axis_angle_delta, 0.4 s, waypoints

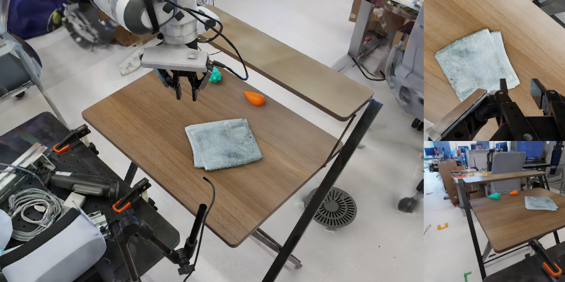R 536 -78 202, 1 -6 -100, -61 79 -5, 35. Camera 39 -724 930, 45 50 -74, 74 -67 -1

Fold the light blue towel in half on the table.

position: 12.1 -7.8 -11.8; rotation: 0.15 0.04 0.99 24.1; gripper: 3.6
